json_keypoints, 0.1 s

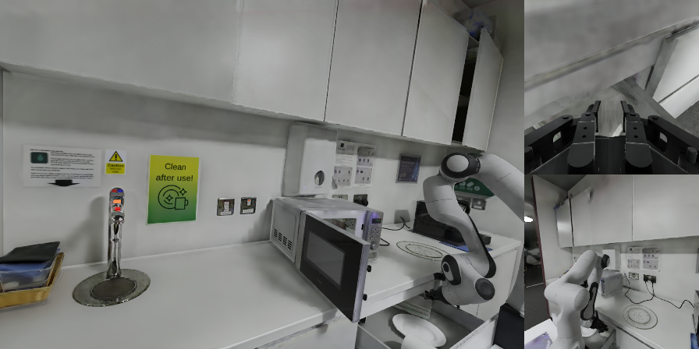R 310 29 -112, 66 -46 -59, -57 -82 0, 24. Camera -194 1327 489, 84 -53 -10, -52 -85 10
{"arm": {"points": [230.0, 84.2, -41.7, 322.2, 46.9, -112.4, 297.4, 10.9, -112.2]}}

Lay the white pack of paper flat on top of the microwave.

{"arm": {"points": [235.4, 79.8, -54.1, 330.6, 45.1, -122.1, 306.9, 7.9, -122.0]}}
